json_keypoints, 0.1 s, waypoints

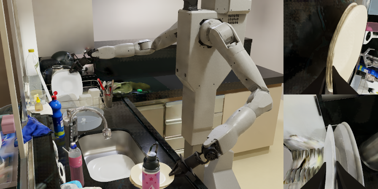R 786 -549 412, 83 3 -56, -3 -99 -10, 18. L 445 594 184, 78 -23 -59, 57 -15 81, 10. Base. Camera 947 1695 1025, -29 -89 -34, -95 31 0
{"right": {"points": [686.8, -553.1, 479.2, 786.6, -530.2, 413.8, 785.6, -567.8, 410.0]}, "left": {"points": [352.2, 620.9, 254.2, 453.9, 591.5, 195.8, 436.8, 596.1, 171.4]}, "base": [0.0, 0.0, 0.000]}

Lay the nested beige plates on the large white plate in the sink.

{"right": {"points": [648.7, -552.2, 519.9, 749.4, -530.1, 455.3, 748.0, -569.6, 451.8]}, "left": {"points": [350.2, 621.0, 269.8, 449.0, 592.2, 207.4, 437.6, 595.3, 191.2]}}
